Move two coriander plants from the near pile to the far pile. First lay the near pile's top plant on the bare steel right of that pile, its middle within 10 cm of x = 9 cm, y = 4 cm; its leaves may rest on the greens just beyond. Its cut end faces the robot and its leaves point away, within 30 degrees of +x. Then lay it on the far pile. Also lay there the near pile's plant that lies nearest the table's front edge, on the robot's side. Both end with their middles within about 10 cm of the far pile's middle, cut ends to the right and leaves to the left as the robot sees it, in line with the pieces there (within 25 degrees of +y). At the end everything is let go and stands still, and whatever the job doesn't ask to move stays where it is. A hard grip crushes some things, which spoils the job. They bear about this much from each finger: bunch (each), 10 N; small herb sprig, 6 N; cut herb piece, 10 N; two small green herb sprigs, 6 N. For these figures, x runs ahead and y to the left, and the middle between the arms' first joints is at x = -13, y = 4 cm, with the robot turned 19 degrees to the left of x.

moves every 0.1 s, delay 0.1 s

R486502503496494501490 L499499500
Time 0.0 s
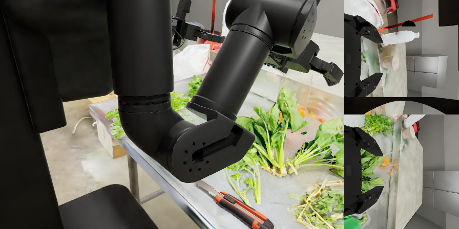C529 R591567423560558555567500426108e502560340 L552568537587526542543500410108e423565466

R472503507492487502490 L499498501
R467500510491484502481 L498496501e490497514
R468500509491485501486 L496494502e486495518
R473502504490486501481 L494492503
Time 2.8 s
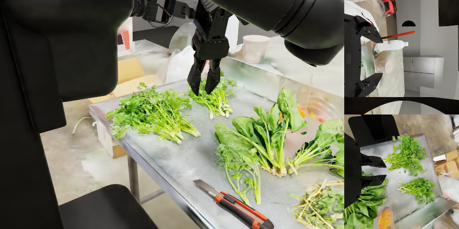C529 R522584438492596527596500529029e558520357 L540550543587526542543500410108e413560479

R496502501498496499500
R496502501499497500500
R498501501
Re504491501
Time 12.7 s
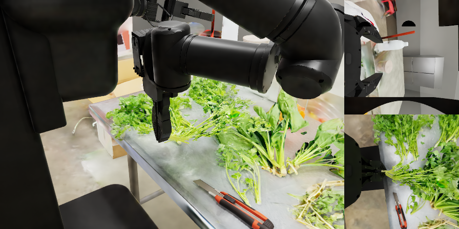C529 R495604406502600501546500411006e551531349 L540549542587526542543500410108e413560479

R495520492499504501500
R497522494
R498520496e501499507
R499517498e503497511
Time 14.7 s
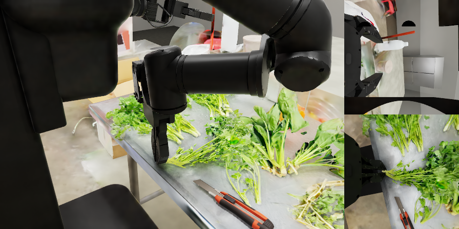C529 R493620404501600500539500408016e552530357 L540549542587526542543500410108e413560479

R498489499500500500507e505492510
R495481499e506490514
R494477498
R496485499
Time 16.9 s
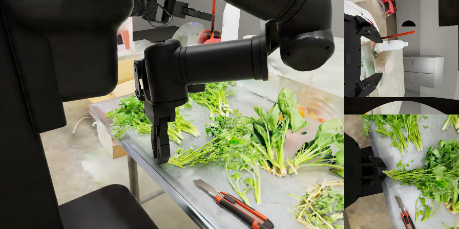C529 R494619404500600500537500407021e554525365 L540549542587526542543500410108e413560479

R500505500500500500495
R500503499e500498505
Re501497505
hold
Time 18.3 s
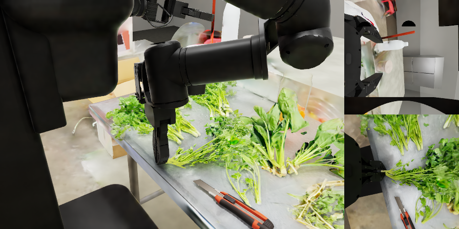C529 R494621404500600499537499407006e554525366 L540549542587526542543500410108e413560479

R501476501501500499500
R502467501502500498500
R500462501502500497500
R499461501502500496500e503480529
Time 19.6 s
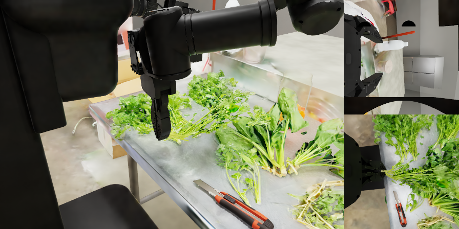C529 R495602407505600503552500414006e559511374 L540549542587526542543500410108e413560479

R518494522503482498500e509463502
R518494522502482498500e507464503
R519493522502481498500
R518493523502481498500
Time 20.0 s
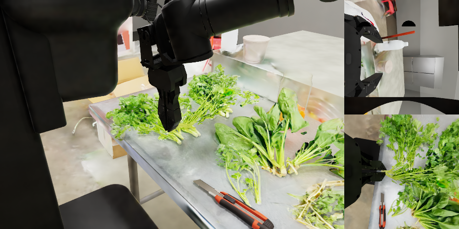C529 R501600415504600506574501432006e562498374 L540549542587526542543500410108e413560479

R520494522502481498500
R519495523502481498500
R521495522502482498500
R521496522502481498500e499481502
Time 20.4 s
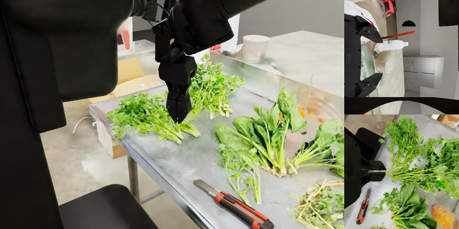C529 R507598423503600509590502456006e562487376 L540549542587526542543500410108e413560479

R525496525502483498500e498484503
R527497528502485499500
R525497525501488498500
R526498523501490498500
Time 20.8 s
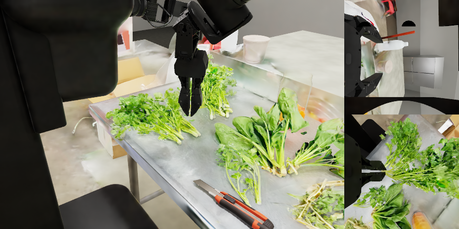C529 R516597432501599512598501479006e561479378 L540549542587526542543500410108e413560479

R527499525501490499500
R531499526500490499500
R523498519500493499500e499501503
R523499519501493499500e500505502
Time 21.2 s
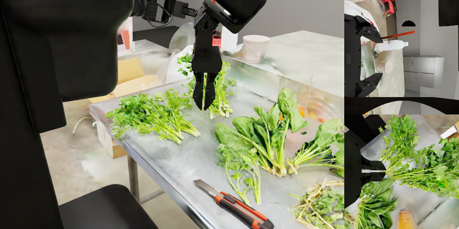C529 R526597441500599512600500494006e559475382 L540549542587526542543500410108e413560479

R524501522501491501500
R529501525500490500500
R521500518500494499500
R522500518501494499500e499508505
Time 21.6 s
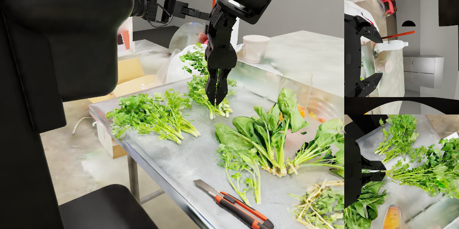C529 R535597449498599512600501507006e558476385 L540549542587526542543500410108e413560479

R525501520500490500500e499511506
R528501524500490500500
R518501518500494500500
R519502517500493500500
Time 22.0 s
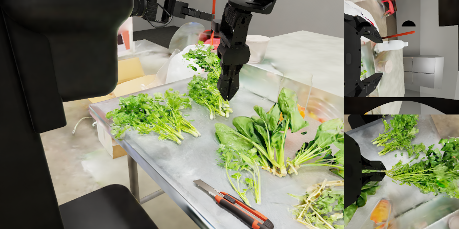C529 R545597457497599512598500520006e557478388 L540549542587526542543500410108e413560479

R524504519500490500500e497512509
R530503522500490499500e496515510
R517503516500494501500
R514511514500495500500
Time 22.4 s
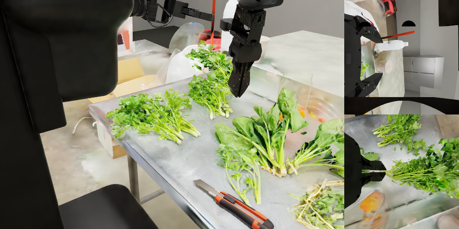C529 R555598464496599512594500533006e555482393 L540549542587526542543500410108e413560479

R516518514499493500500
R511515507498496499500
R505516502e497521504
R502519501498500500500e498526502
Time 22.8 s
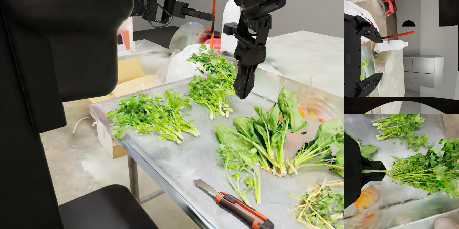C529 R560603469496599511592499540006e552486397 L540549542587526542543500410108e413560479

R498521500
R497512500
R497509500499500500500
R499510500
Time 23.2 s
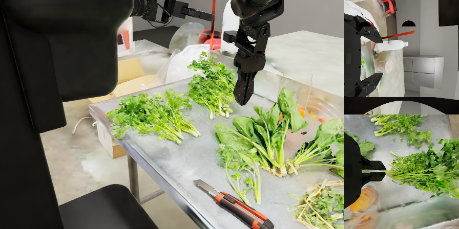C529 R560609469496600509592500540006e552493398 L540549542587526542543500410108e413560479

R499511499e498515500
R500510498e499516498
R498509499499501501500
R499509499
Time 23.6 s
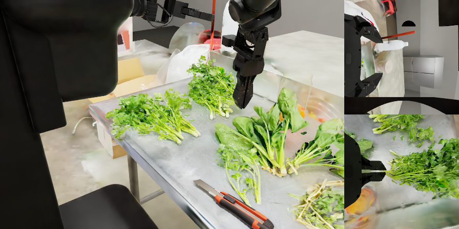C529 R560612469497600508592500540006e551497398 L540549542587526542543500410108e413560479

R499509500
R499506498
R499503498499500500530e500510497
R499502499499500500530e501510496
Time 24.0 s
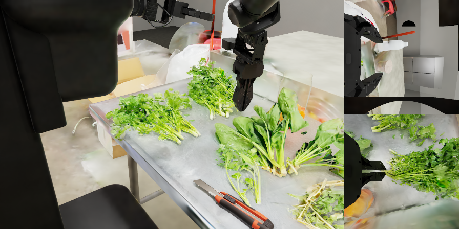C529 R561614469498600507592499540009e550499399 L540549542587526542543500410108e413560479

R496502500500501501523
R499501499500501501508
hold
R501500499
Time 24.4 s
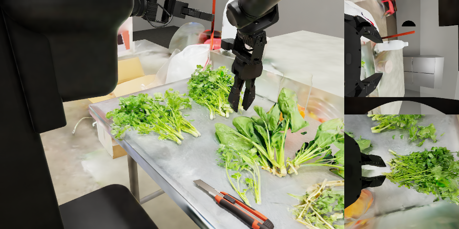C529 R560615469497600507592500540034e550501399 L540549542587526542543500410108e413560479

hold
hold
R500490495
R499478491
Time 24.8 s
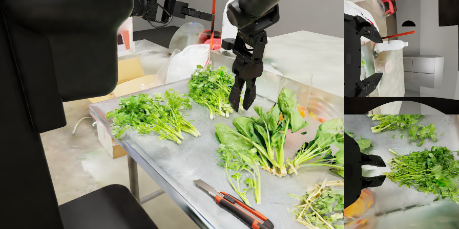C529 R560614469497600506592501539034e551500398 L540549542587526542543500410108e413560479

R492477485500498499500
R483483479500495499500
R482491482500496500500e511500480
R482496482500496500500e509506482
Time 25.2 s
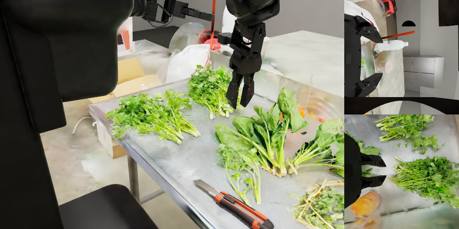C529 R556608461497600506591500543034e556496391 L540549542587526542543500410108e413560479

R474501479500495500500
R470503475499494500500
R480502484499496500500
R481502483499496500500
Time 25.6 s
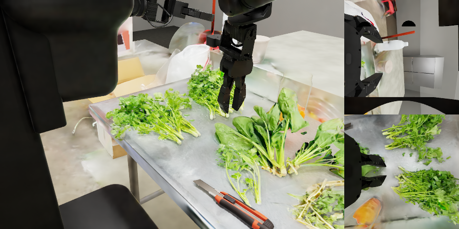C529 R547608453498600505588499548034e559497385 L540549542587526542543500410108e413560479

R476502479499495500500
R471503474499495500500
R481502483500497500500e502509490
R480502483499496500500e502509491
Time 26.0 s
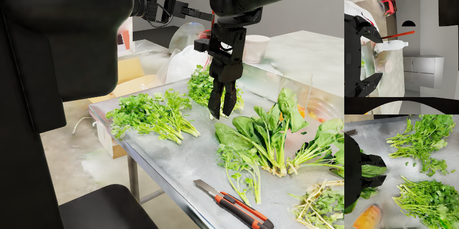C529 R539608445499600504585499553034e560499381 L540549542587526542543500410108e413560479

R477502479499495500500
R470503475499494501500
R481502483499496500500
R480502483499496500500
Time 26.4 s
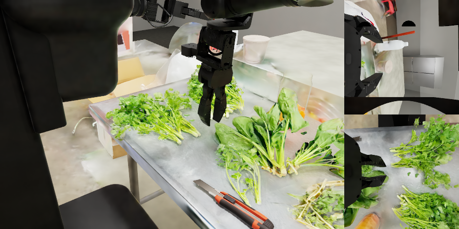C529 R530609437499600502581500559034e560502377 L540549542587526542543500410108e413560479

R477501479500495499500
R471503473499494500500
R480502483499496501500e500498501
R481504486499496501500e499497505
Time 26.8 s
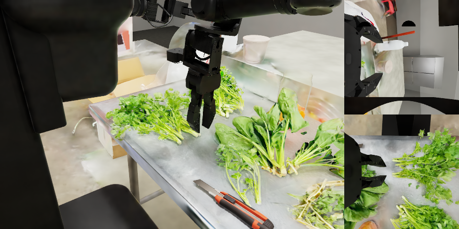C529 R521610428499600501577500564034e560505376 L540549542587526542543500410108e413560479

R483505486500495498500
R479506484499495499500
R482505487499496500500
R486507494
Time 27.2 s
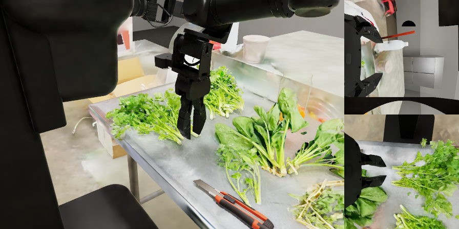C529 R515612423501600501573499568034e560506377 L540549542587526542543500410108e413560479

R488508497499498501500e497499510
R490508498e497497511
R495506499500498499500
R495505499
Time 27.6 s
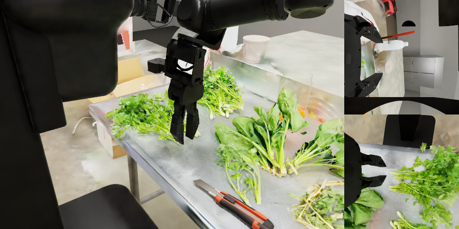C529 R510615422500600500572500570034e558507380 L540549542587526542543500410108e413560479

R493505499500498500500
R493506499
R494506499
R496504499
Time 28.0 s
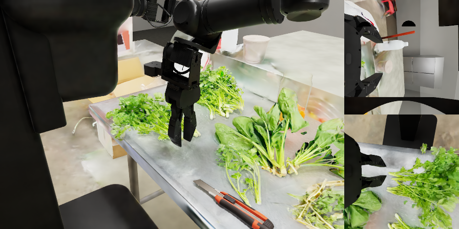C529 R508617421500600500571500571034e558508381 L540549542587526542543500410108e413560479

R498501500
hold
hold
R498502503
R497504505500499500500
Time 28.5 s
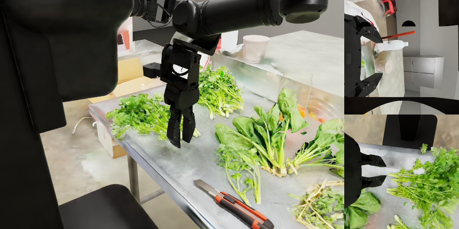C529 R508618421500600500570500571034e557509382 L540549542587526542543500410108e413560479

R496505505
R496505504
R497505505
R497504504
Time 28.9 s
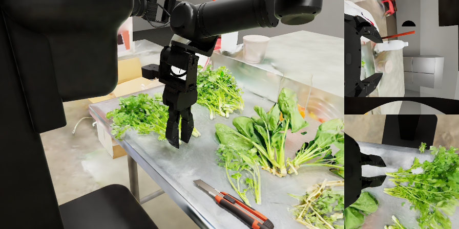C529 R507619423501600500570499571034e556510384 L540549542587526542543500410108e413560479

R498505502
R498506500
R499504499
R499503499
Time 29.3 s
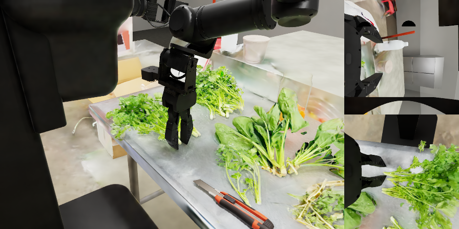C529 R506621424501600500570499571034e555511384 L540549542587526542543500410108e413560479

R499503500
R499503500
R499502500
R500500500
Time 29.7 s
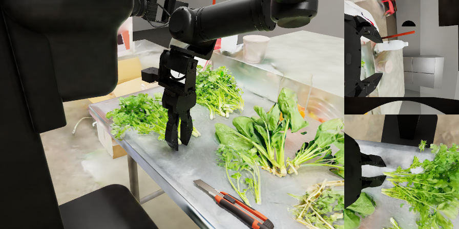C529 R506622424501600500570499571034e555512385 L540549542587526542543500410108e413560479

hold
R500499500
hold
R496498503
R493497506
R486498514
R483499515
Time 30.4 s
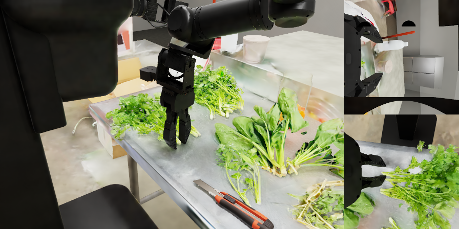C529 R504621426501600500570500571035e554512386 L540549542587526542543500410108e413560479

R483500515
R488500510
R490500508
R491500507
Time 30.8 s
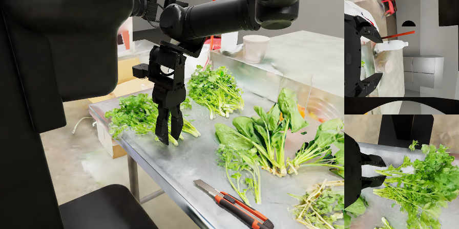C529 R499621430500600500570500571035e550514392 L540549542587526542543500410108e413560479

R492500507
R493500506
R494499506
R494499506
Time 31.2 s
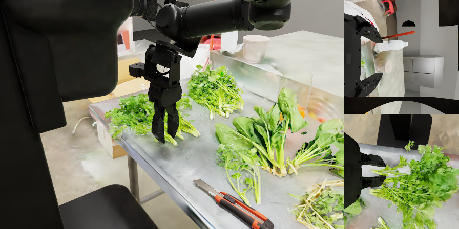C529 R496621433500600500570500571035e548515395 L540549542587526542543500410108e413560479

R494500506e495506503
R496500503e496506501
R497500502
hold
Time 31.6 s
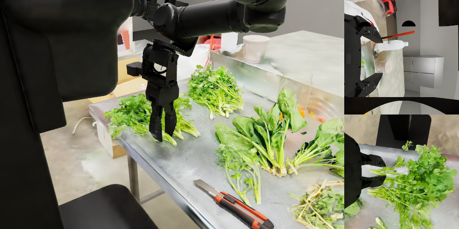C529 R494621434500600500570500571035e546516396 L540549542587526542543500410108e413560479

R499500501500500500488
R499500500500500500488
R499500500500500500490
R500500500
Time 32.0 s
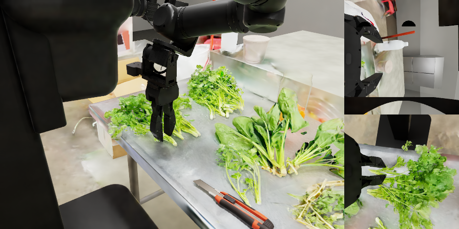C529 R494621435500600500570500571026e546517396 L540549542587526542543500410108e413560479

hold
hold
R500493500
R500487500500500500507
R501475502503500502500
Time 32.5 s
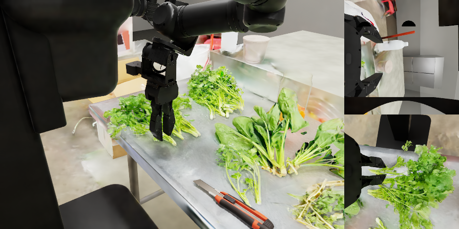C529 R494620434500600499570500571026e547516395 L540549542587526542543500410108e413560479

R502466502505500504500
R503460503506500504500
R503458503506500505500
R503474503504500503500
